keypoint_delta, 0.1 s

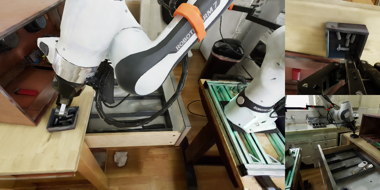R -224 353 236, -48 87 -9, 17 0 -99, 6. Camera 414, 4 74 67, 100 -6 0

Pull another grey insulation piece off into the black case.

R491505496499499495498499506
